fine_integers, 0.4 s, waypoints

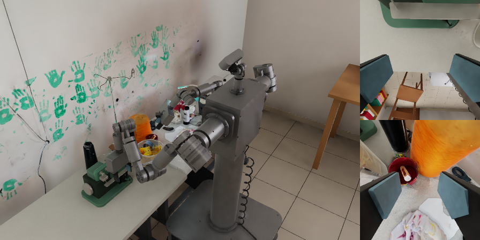R 528 -34 164, 46 29 -84, 68 -73 12, 52. L 384 424 172, -3 2 -100, 3 -100 -2, 82. Camera -546 1206 1314, 49 -67 -56, -81 -59 0
52821,-3392,16430,-26983,-11170,-8519,5156,38426,42351,17246,-31237,-425,403,8200

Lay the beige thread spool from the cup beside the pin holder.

52113,831,12551,-26540,-12933,-8028,5119,38532,42152,17325,-31248,-421,382,8200
